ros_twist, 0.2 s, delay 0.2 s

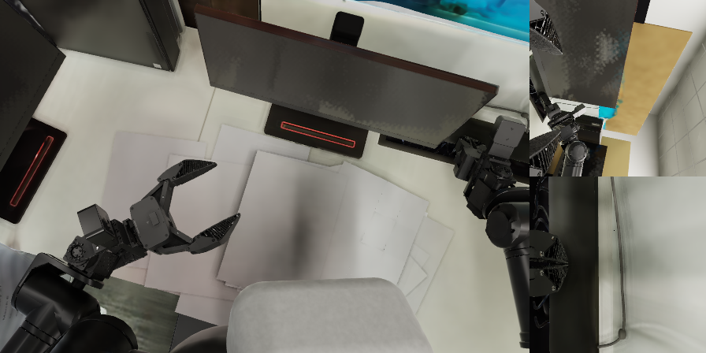R 563 -319 21, 65 -4 -76, -6 -100 0, 0. L 289 141 321, 63 -77 11, -77 -61 18, 92. Camera 146 54 1129, 21 5 -98, 22 -98 0

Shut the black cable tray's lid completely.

right_twist: {linear: {x: -0.022, y: 0.004, z: 0.051}, angular: {x: 0.00, y: 0.01, z: 0.04}}
right_gripper: {position: 0.006}
left_twist: {linear: {x: 0.000, y: 0.000, z: 0.000}, angular: {x: 0.00, y: 0.00, z: 0.00}}
left_gripper: {position: 0.052}
